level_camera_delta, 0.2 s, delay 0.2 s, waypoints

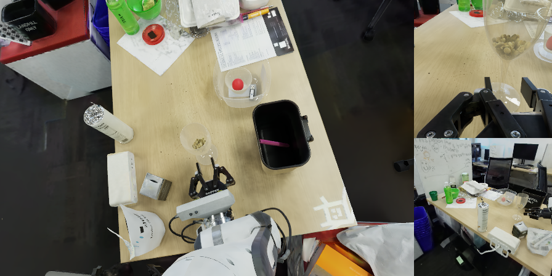R -131 746 149, -28 31 91, 95 -4 30, 43. Camera 825, -16 94 29, 99 17 0

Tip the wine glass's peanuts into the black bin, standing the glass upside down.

R502519508498504505499
